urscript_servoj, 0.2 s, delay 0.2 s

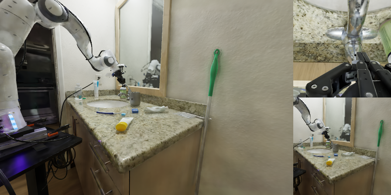R joints -12 24 -1 -109 -19 161 28, 724 -169 147, 44 -22 -87, 43 90 0, 0. Camera -185 -800 201, 91 39 -15, 40 -92 3
servoj([-0.2111, 0.4173, -0.0168, -1.9001, -0.3311, 2.8065, 0.4853])
rq_move(254)

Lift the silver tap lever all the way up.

servoj([-0.3204, 0.2326, 0.0394, -2.0626, -0.1242, 2.6484, 0.3601])
rq_move(123)
